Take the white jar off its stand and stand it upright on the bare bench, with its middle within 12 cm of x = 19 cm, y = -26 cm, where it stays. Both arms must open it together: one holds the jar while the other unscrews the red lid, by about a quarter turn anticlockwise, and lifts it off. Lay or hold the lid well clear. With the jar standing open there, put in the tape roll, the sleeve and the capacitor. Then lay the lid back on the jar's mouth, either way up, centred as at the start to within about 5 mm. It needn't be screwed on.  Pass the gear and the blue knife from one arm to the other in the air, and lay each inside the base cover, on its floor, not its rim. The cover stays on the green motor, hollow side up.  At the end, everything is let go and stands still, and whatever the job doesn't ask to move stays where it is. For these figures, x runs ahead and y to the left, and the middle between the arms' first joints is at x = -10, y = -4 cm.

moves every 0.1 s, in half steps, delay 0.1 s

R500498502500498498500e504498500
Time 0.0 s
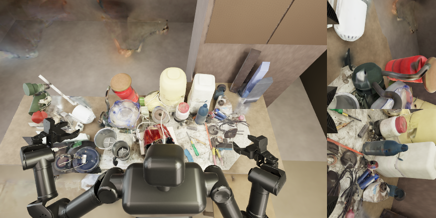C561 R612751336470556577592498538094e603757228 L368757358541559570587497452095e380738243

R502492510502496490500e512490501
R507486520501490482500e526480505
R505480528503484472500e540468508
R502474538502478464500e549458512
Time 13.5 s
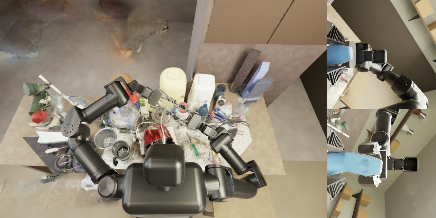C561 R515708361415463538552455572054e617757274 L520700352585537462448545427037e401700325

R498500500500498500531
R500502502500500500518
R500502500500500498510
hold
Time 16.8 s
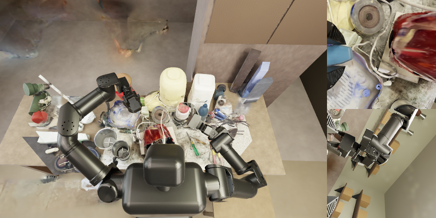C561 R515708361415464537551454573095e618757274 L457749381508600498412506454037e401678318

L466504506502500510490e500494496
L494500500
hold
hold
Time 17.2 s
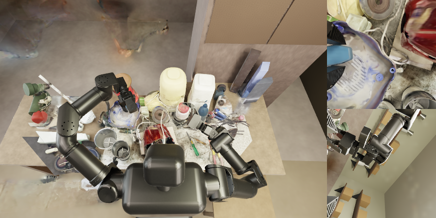C561 R515708361415464537551454573095e618757274 L450750382500600500411500454037e401677317

hold
L508530496
L516558489
L515562483
L507540488
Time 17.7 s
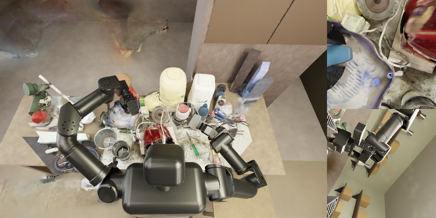C561 R515708361415464537551454573095e618757274 L452756381501600501411501454037e401678317

L502524496
L500520498
L500522498
L502514498498500502514
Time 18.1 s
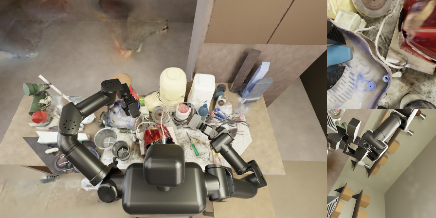C561 R515708361415464537551454573095e618757274 L452761381501600501411501454037e401679318

L500508496498500502512
L500504498500500500510
hold
hold
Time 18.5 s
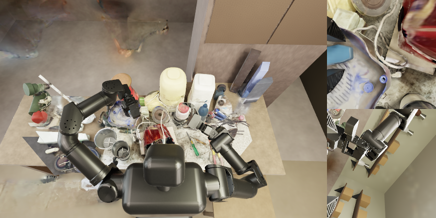C561 R515708361415464537551454573095e618757274 L453762381500600501411500454047e401679318

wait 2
L500470500
L500440500
L502412506502500500540
L502402504502500500540
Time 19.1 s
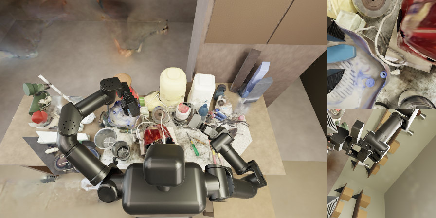C561 R515708361415464537551454573095e618757274 L452755380499600499411499454052e401677317

L504396506502500498538
L502396506502500498521
L502438506504500500509
L502478506
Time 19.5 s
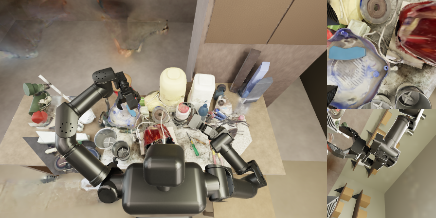C561 R515708361415464537551454573095e617757274 L452737380500600499411499454094e402672315

hold
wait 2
R501512512494504502500e494508494
R508542540482516505500e477528479
R519586571468532506500e454550458
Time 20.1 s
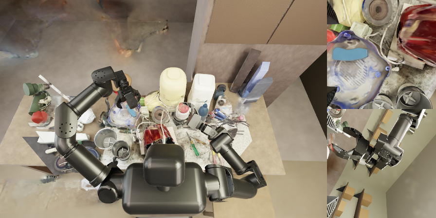C561 R516711363416465541554457573095e616759273 L452735380500600500411500454095e403671315

R536630588454544506500e435562439
R556666587444552507500e420564422
R571696571440558505500e410556410
R580708540440558503500e408542408
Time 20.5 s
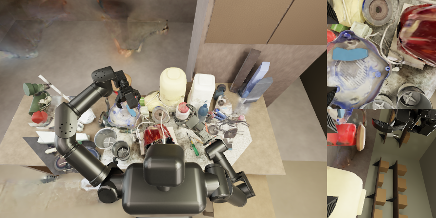C561 R525740381437483576578482560095e603770261 L452735380500600500411500454095e403671315

R576698508444550501500e414526416
R566660489454540498500e431514433
R543598486472524499500e456506458
R516534491490510500500e481502483
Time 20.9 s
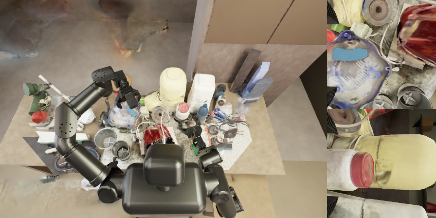C561 R539777383466515593594499535095e588775246 L452735380500600500411500454095e403671315

R504508498
hold
hold
hold
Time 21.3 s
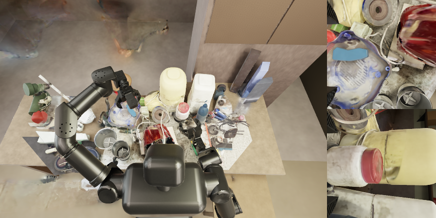C561 R541780382469518593595500532095e586775244 L452735380500600500411500454095e403671315

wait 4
R499500512
R495502524
R493504530
R493504530e512506535
R495504530e514504537
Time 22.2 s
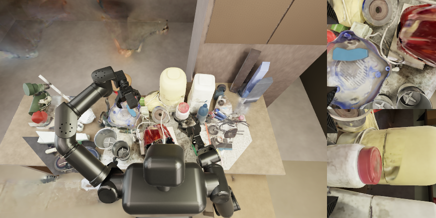C561 R539780386469517593595501532095e585777248 L452735380500600500411500454095e403671315

R495502530
R495502524
R493504524
R491506526
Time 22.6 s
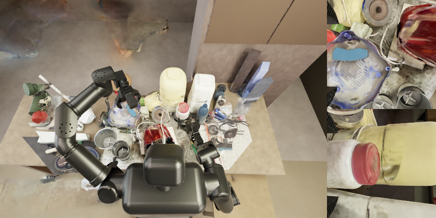C561 R539781392469517593595500532095e586778254 L452735380500600500411500454095e403671315

R489504529e506502534
R491504524e510500532
R497502514500498498476
R500500506500498500476
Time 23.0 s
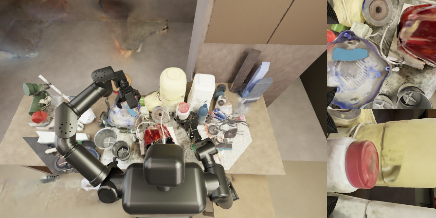C561 R537782396469517593595500532093e586779259 L452735380500600500411500454095e403671315

R500500502500500500480
R502500502500500500485
R502500502500500500485
R502500502500500500485
R502488498
R504478496
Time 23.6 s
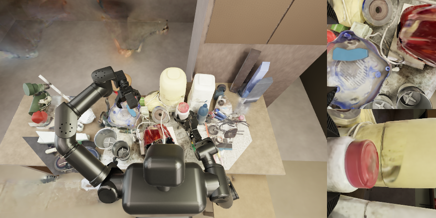C561 R537782397468518593595501532086e586779260 L452735380500600500411500454095e403671315

R504468494
R504466492
R504468492
R504470492
